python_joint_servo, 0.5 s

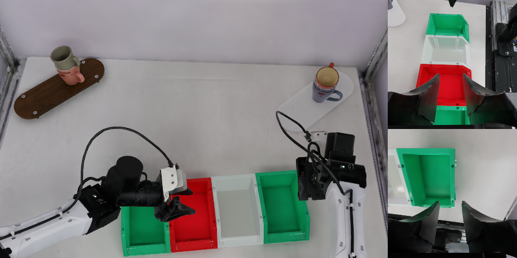R joints -9 77 63 -55 -9 -14, 274 -332 146, 41 10 -91, 14 -99 -4, 42. L joints -45 80 46 9 33 12, 222 -34 181, 16 -93 -32, -98 -17 2, 41. Camera -179 -64 1196, 51 2 -86, 5 -100 0
right.servo_j([-0.151, 1.335, 1.107, -0.955, -0.155, -0.248])
right.gripper.move(0.042)
left.servo_j([-0.788, 1.390, 0.810, 0.164, 0.584, 0.214])
left.gripper.move(0.041)

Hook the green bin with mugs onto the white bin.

right.servo_j([-0.149, 1.319, 1.122, -0.969, -0.154, -0.245])
left.servo_j([-0.780, 1.386, 0.805, 0.158, 0.590, 0.228])
left.gripper.move(0.042)
